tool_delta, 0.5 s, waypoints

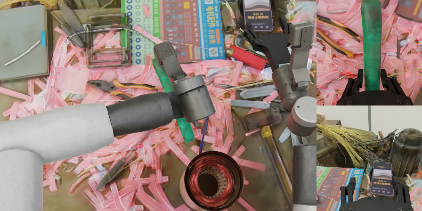R 252 838 428, -17 26 95, 99 2 17, 72. L 44 963 270, -9 97 24, 93 0 36, 34. Camera 1020, 0 97 26, 100 0 0

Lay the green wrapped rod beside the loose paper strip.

L487311495492500530466
